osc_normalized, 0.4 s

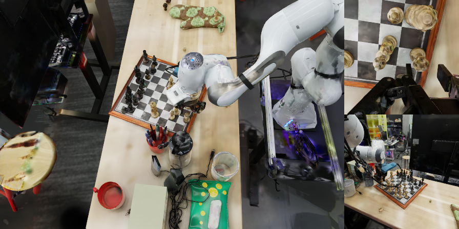R 494 133 99, 0 1 -100, -98 18 0, 42. Camera 512 661 1101, 4 -45 -89, -100 -7 -1

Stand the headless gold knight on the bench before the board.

[0.001, -0.001, -0.095, 0.000, 0.000, 0.000, 0.05]
